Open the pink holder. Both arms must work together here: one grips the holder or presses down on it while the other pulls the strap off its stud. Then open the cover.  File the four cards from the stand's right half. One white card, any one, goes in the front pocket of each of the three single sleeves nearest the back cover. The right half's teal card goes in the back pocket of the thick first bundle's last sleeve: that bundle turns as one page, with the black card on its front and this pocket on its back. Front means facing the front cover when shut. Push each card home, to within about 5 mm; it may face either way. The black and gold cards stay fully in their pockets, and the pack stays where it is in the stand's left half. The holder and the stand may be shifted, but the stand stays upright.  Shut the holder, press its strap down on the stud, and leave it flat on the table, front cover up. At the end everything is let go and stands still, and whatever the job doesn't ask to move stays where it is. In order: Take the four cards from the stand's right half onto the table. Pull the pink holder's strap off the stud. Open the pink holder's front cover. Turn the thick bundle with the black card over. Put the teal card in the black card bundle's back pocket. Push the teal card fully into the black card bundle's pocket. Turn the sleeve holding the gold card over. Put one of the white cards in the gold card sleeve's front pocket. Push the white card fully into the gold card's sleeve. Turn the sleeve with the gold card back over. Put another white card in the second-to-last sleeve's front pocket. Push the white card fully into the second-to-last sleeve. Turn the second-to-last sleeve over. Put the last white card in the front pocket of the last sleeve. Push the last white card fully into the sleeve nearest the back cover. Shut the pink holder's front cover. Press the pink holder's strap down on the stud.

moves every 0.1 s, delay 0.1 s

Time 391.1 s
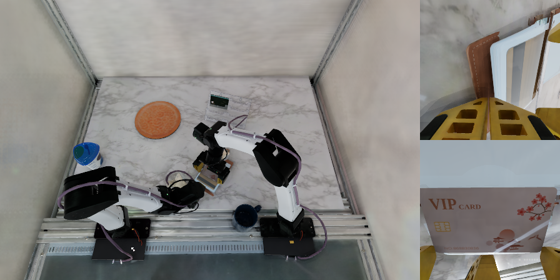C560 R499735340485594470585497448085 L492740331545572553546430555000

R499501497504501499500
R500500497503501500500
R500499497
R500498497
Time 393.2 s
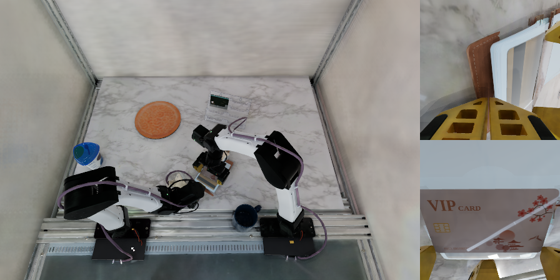C560 R498735340485596475585499447085 L492740331545572553546431555000

hold
hold
hold
hold
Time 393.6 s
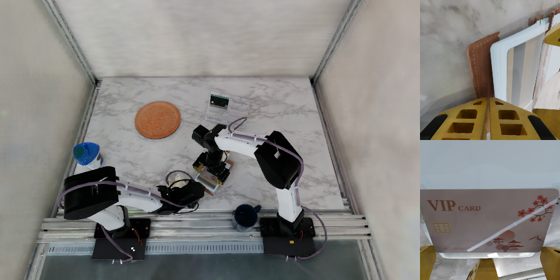C560 R499735340486596475585499447085 L492740331545572553546431555000

hold
R500500502
R501500503
R502500504501499500500
R502500505
R502500506
R503500507
R504500508502499500500
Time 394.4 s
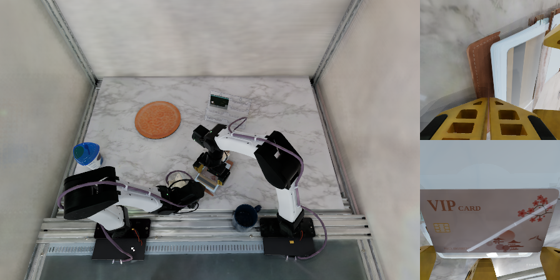C560 R499735340486596474585498447085 L492740331545572553546431555000

R504500509
R504500510
R505500511503499499500
R504500511503499499500
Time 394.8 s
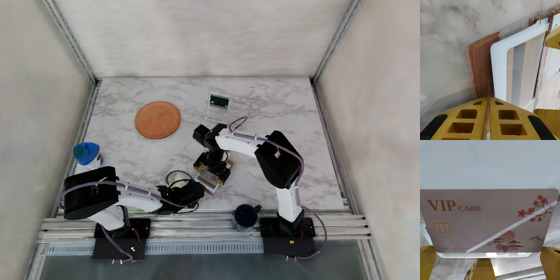C560 R499735340486595474585498448085 L492740331545572553546431555000

R503500510503500499500
R502500509
R502500509
R502500509
R501500508
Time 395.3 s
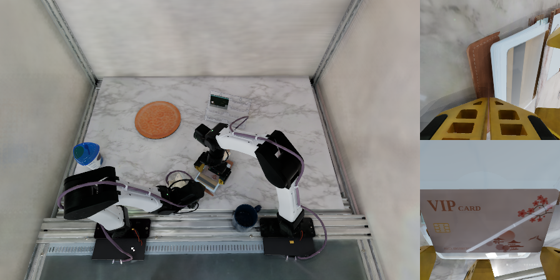C560 R500735341486595474585499448085 L492740331545572553546431555000

R500500506
R500501503
hold
hold
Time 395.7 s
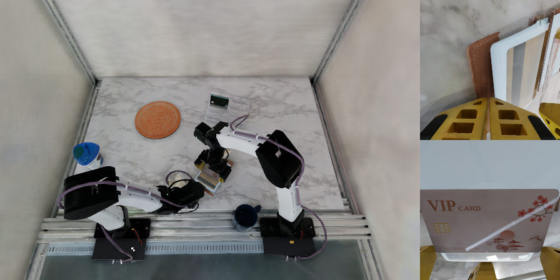C560 R500735342486596476585499448085 L492740331545572553546431555000

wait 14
R497499496497500501500
R496497493495500502500
R496497493495500502500
R496497490493500503500
R495497489492500504500
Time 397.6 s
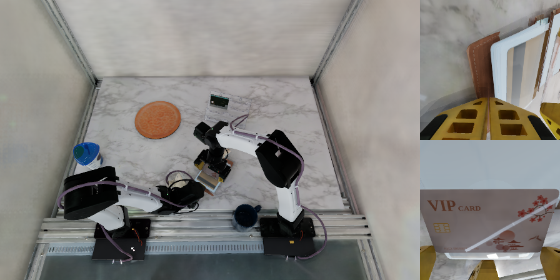C560 R500734342485596475585500448085 L492740331545572552547431555000

R495496489492500504500
R494496488490500505500
R494496487489500505500
R495497488490500504500
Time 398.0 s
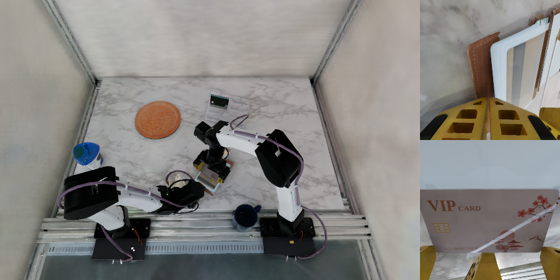C560 R498734341482594470585500448085 L492740331545572552547431555000

R497498490493500503500
R498498492495500502500
R499498493496500502500
R499498493496500501500
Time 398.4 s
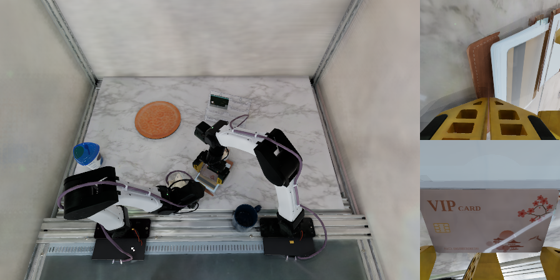C560 R498734339480592466585500448085 L492740331545572552547431555000

R499498494496500501500
R500499494497500501500
R500499496
R500500498
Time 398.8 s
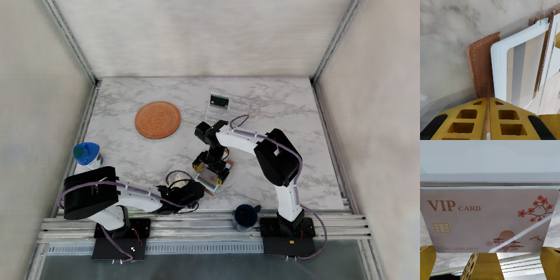C560 R497733338478591464585499448085 L492740331545572552547431555000

R501500498
R501501499
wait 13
R502501500
R502502501
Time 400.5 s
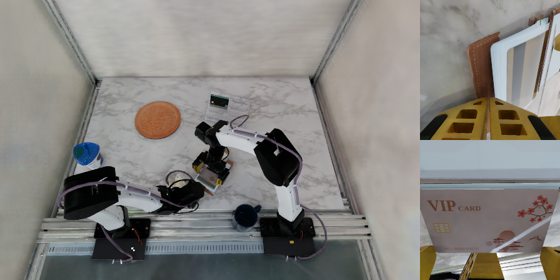C560 R497733338478590463585499448085 L492740331545572552547431555000

R502502502
R502502503
R502502503501499499500
R502503503
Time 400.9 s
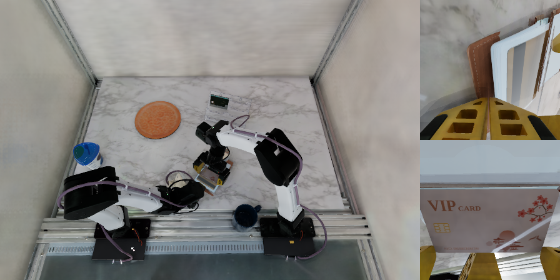C560 R498733338478590463585499447085 L492740331545572552547431555000

R502503503
R502504504
R502503504
R502502504
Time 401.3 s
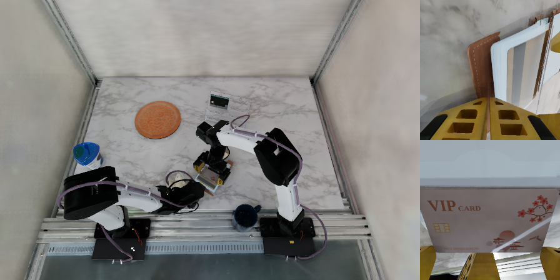C560 R498734338479590463585499448085 L492740331545572552547431555000

R501502503
R501502503
R500502502
R500501502
R500501502
R500500503
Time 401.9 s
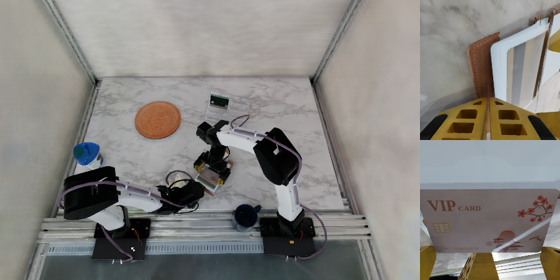C560 R499734339479590463585498448085 L492740331545572552547431555000

R500500502
R499499502
R499499502
R499499502
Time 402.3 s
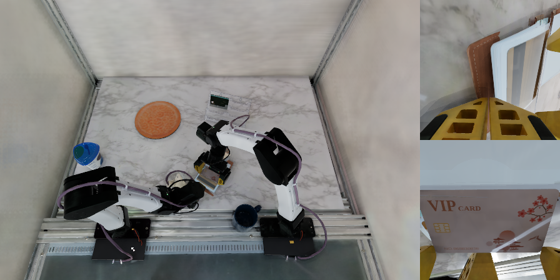C560 R499734339480591463586498448085 L492740331545572552547431555000

R499499501
R499499501
R498499501
R498499501
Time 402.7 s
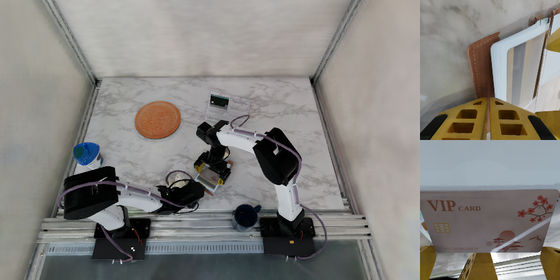C560 R499735339480591463586498448085 L492740331545572552547431555000

R498499501
hold
hold
hold
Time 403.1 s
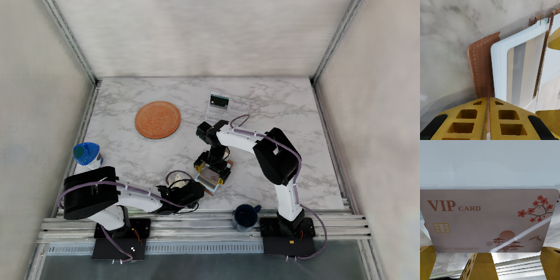C560 R499734339480591464586498448085 L492740331545572552547431555000

hold
R500499501
R500500501
R501500502501500500500
R502500502
R502501503
R502500503
R502501504501500500500
R503501504
R502501504
R502500503
R502500503
R502501503
R502500503
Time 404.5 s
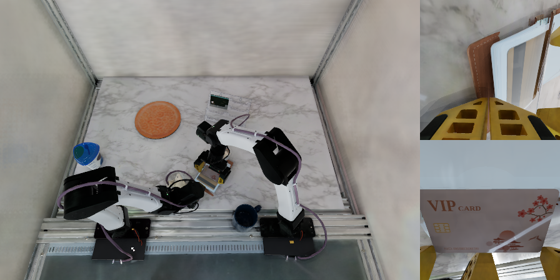C560 R499734340480591464586499448085 L492740331545572552547431555000

R501500502
R501500502
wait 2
R500501501502501499500
R500501501503501498500
R500501501504501498500
R501502501505501497500
R501502501506501497500
R501502502507501496500
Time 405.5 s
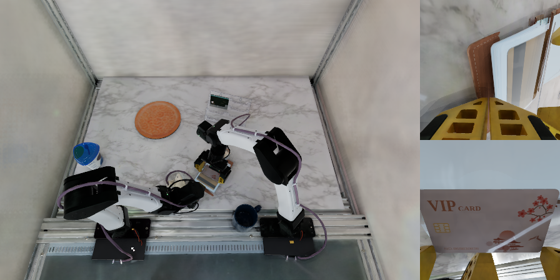C560 R499734340480591465586499449085 L492740331545572552547431555000

R501502502507501496500
R502502503508501496500
R502502503508501496500
R502502503509501496500
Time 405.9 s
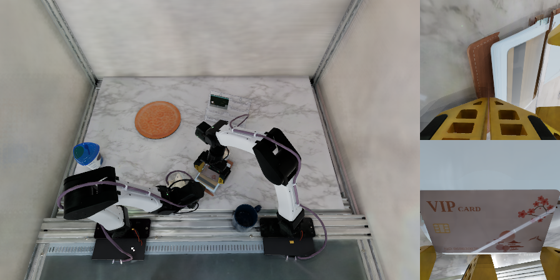C560 R499735340482593466586498449085 L492740331545572552547431555000

R502501503509502496500
R502501503509502496500
R502501503509502497500
R502500503509502497500
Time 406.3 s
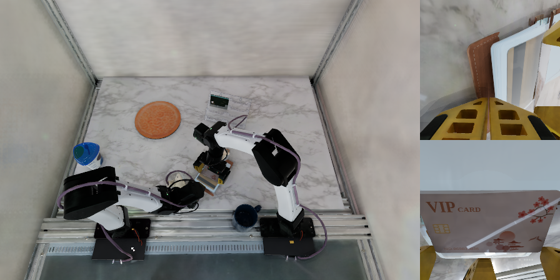C560 R499736340485594469586497449085 L492740331545572552547431555000

R502500503508502498500
R502500503508502498500
R502499503507501499500
R502499503506501499500
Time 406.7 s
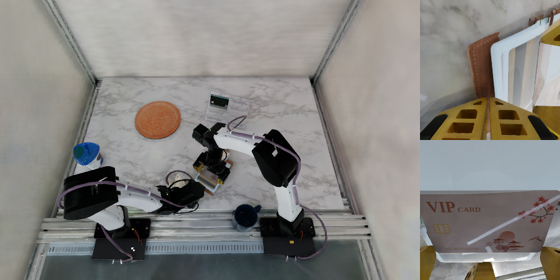C560 R499736340487595472586497449085 L492740331545572552547431555000

R501498503505501499500
R500498500
R499498499
R498497497
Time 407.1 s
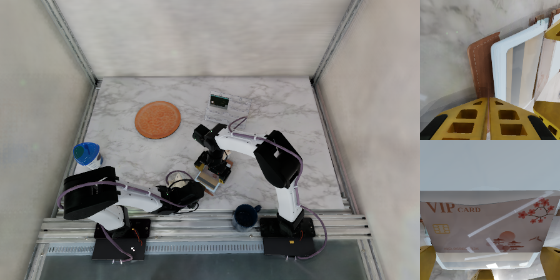C560 R501737342489597478585498447085 L492740331545572552547431555000

R497497496
R497497496
R497497496
R498498497
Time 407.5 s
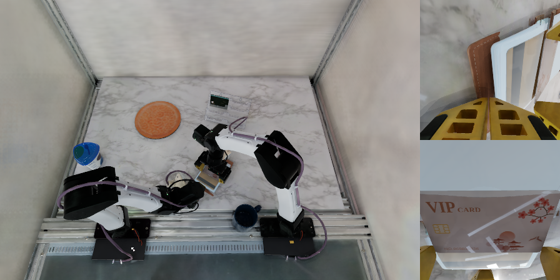C560 R501736342489597479585498447085 L492740331545572552547431555000

R498498497
R499499498
R499499498
R499499498
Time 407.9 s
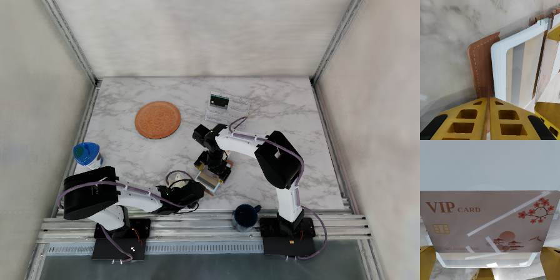C560 R500736342488597479585499447085 L492740331545572552547431555000

R499499498
R499499498
hold
hold
hold
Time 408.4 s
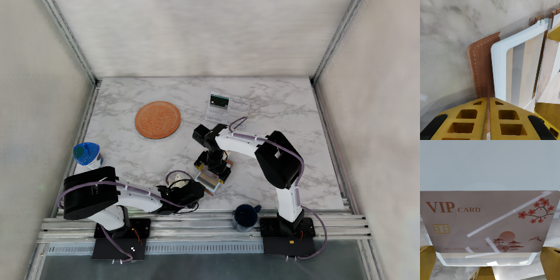C560 R500736342488597478585499447085 L492740331545572552547431555000

R502500502
R504500505501500499500
R504500505
R505501507
R506501509
R506501509502500498500
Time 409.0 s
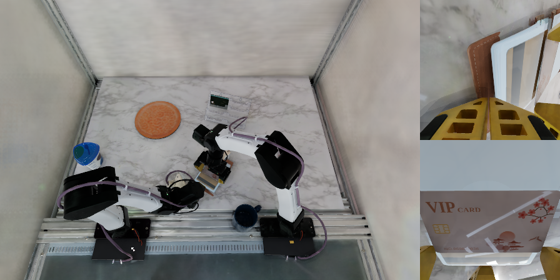C560 R500736342487597478585499448085 L492740331545572552547431555000

R508502511502500498500
R509502513503501498500
R509502513503501498500
R508502512502501497500
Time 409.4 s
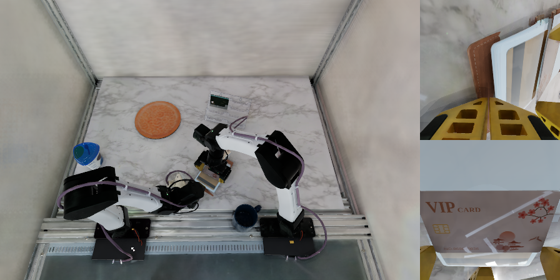C560 R500736342487597478586500448085 L492740331545572552547431555000

R506502510502500497500
R506502509502501497500
R506502509502501498500
R506502509502501498500
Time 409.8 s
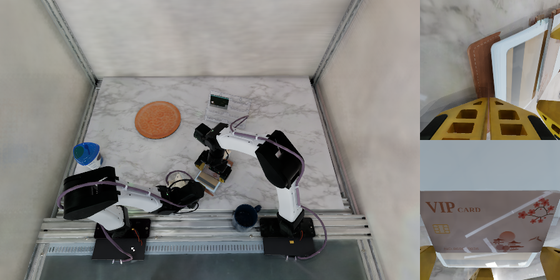C560 R501736343487597478586500448085 L492740331545572552547431555000

R505502509502501498500
R504502507
R502501504
R500501502
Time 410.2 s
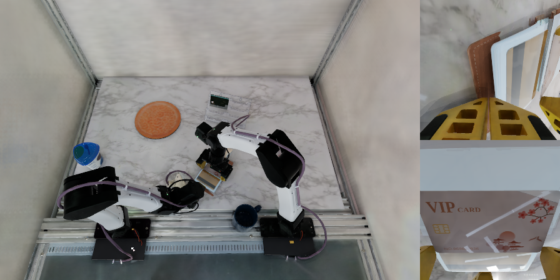C560 R502736345488597480585500448085 L492740331545572552547431555000

hold
hold
R500502499
R500503499
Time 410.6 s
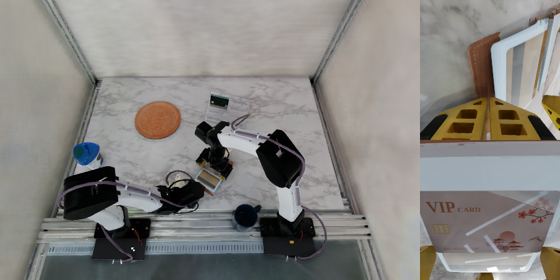C560 R502736345488597481585500448085 L492740331545572552547431555000

R500503499
R500503499
R500503499
R500502499
R500502499
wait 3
R501501502
R503501504501500499500
R504502506
R505502508
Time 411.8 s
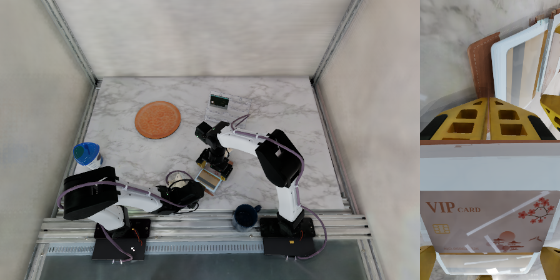C560 R502736345489597480585499448085 L492740331545572552547431555000

R504501508
R503501506
R502500504
R502500504
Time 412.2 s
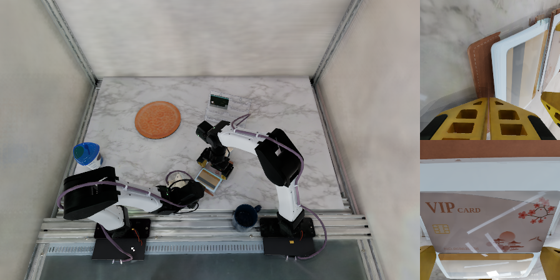C560 R503737346489597480585499447085 L492740331545572552547431555000

R502500504
R502500504
R502500503
R501500503
R500499501
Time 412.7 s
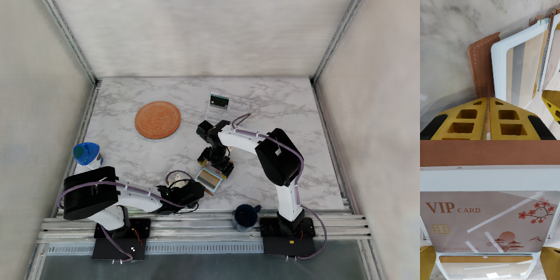C560 R504737347489598481585499448085 L492740331545572552547431555000

hold
hold
hold
hold
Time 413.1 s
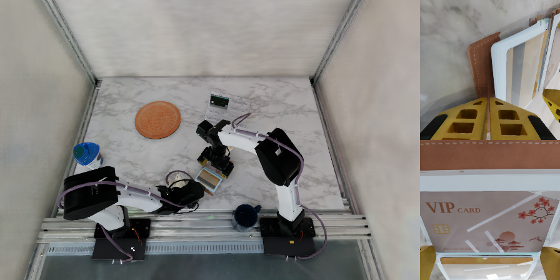C560 R504737348490598481585499448085 L492740331545572552547431555000

R501499501
R502500502
R503500504
R503501504
R503501504
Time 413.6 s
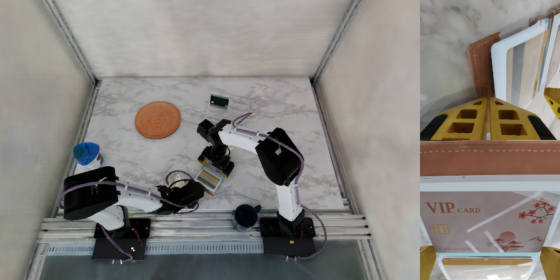C560 R504737348489598482585499447085 L492740331545572552547431555000

R504501505
R504500505
R504501505
R504501505
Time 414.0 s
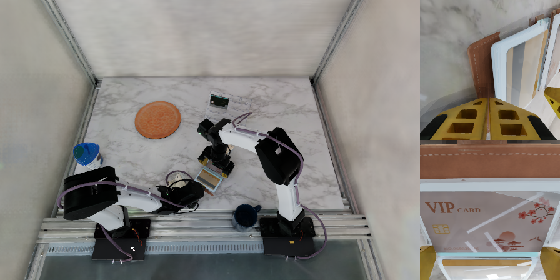C560 R504737349489597480585499448085 L492740331545572552547431555000

R504501505
R504501505
R503501505
R503501505
R503501504
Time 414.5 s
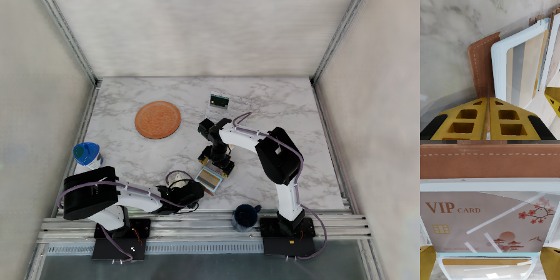C560 R504737349488597480585499448085 L492740331545572552547431555000

R503501504
R503501504
R503501504
R503501503
R502501502
R501501501502500498514
R501501500
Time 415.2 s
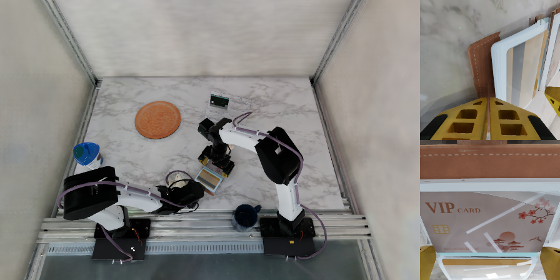C560 R504737349489597480586499448086 L492740331545572552547431555000

R500501499502500499506
R494499493
R491492489500498502500
R490485488501496501500
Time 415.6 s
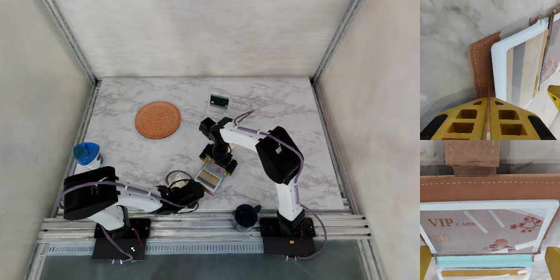C560 R507737351492598483585498447092 L492740331545572552547431555000

R490483489502485502500
R492482490503476503500
R492483489503465503500
R494485488503459503500
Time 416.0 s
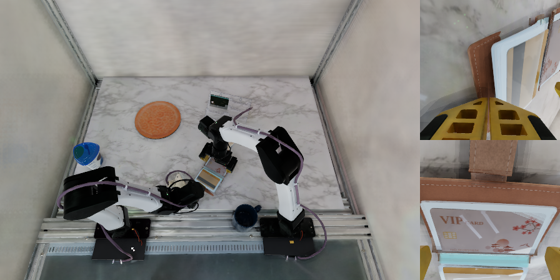C560 R507736353495599486591499458092 L492740331545572552547431555000

R494486488503454504500
R495488488503452504500
R495488488503452504500
R494487490503451504500
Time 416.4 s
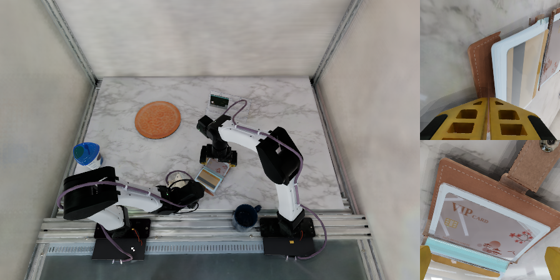C560 R508734354500599489600500497092 L492740331545572552547431555000

R493486490503451504500
R492485491503451505500
R492485491504450505500
R491484492504450506500
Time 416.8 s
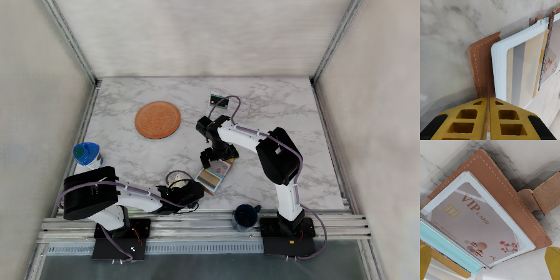C560 R510734355504600492592499540092 L492740331545572552547431555000

R491483492504450506500
R491482492505451507500
R490484490504464507500
R489487488502476506500
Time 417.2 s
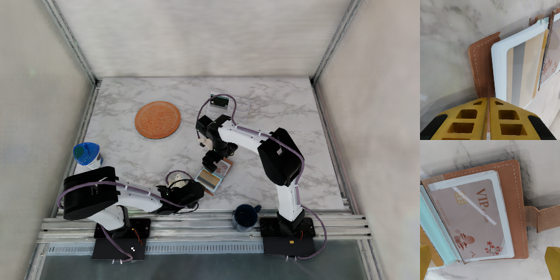C560 R511732356506600497566498575092 L492740331545572552547431555000

R487491488501486506500
R487493487500492506500
R487493487500495506500
R487493487500496506500
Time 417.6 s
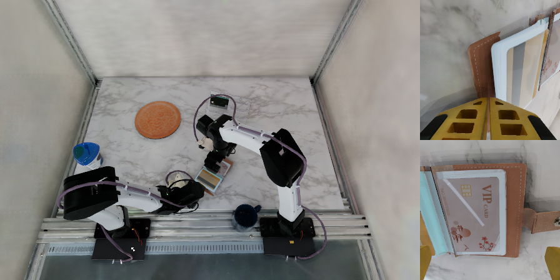C560 R511731356506600499555498583092 L492740331545572552547431555000

R487494489500497506500
R490495493500499505500
R493498497500501504500
R497500498499501503500
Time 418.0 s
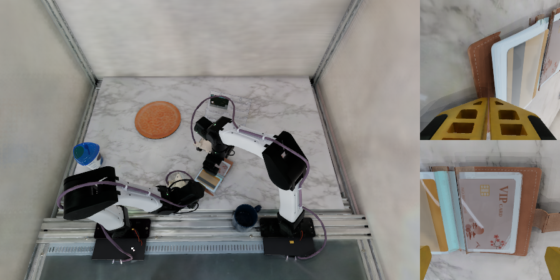C560 R509729354503600500552498585092 L492740331545572552547431555000

R498501498
hold
hold
hold
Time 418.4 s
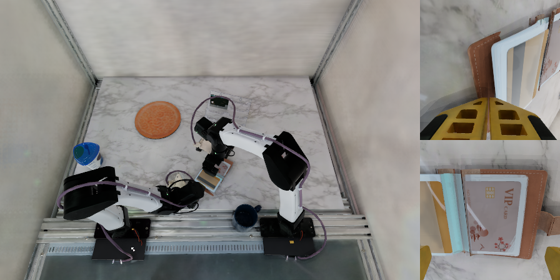C560 R508730353501600499552500585092 L492740331545572552547431555000

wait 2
R502507503500501500495
R502514504500501500495
R502515504500501499495
R501517503500500499495
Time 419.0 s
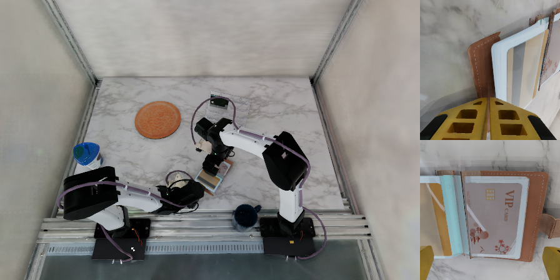C560 R508731353500600499552500585088 L492740331545572552547431555000

R501518504500500499495
R502519503499500498495
R503519503499500498495
R503520503499500498495
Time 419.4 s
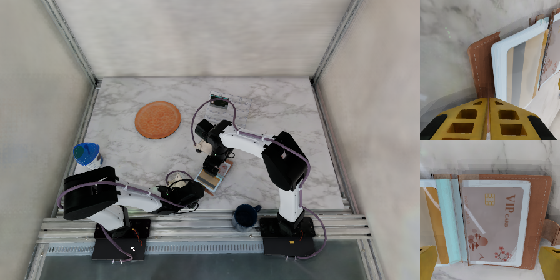C560 R508733353499600501552500586081 L492740331545572552547431555000

R504520501498500497495
R504520502498500497495
R504521502498500497495
R505522501497500496495
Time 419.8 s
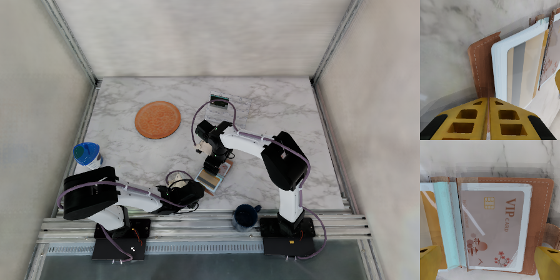C560 R507734353498600502552500586074 L492740331545572552547431555000

R505520500497500496500
R505519500497500496500
R505517500497500496500
R506517500497500496500
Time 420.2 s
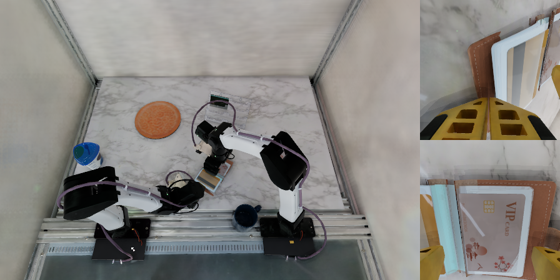C560 R507735354498600502552500586071 L492740331545572552547431555000

R506517500497500496500
R505514500497500496500
R504508500
R502503501
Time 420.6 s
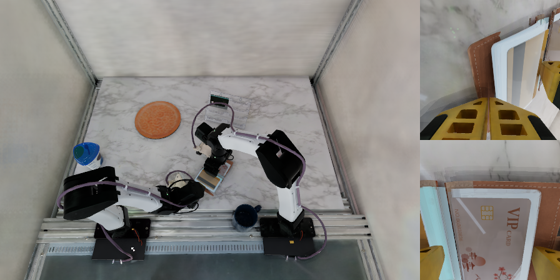C560 R508739354500600500552500585071 L492740330545572552547431555000

R502502501
R502502501
R503502502502500498500
R503503502504500497500
R503503502504500497495
R503503502503500497495
R503503501503500497495
R502503500502500498500
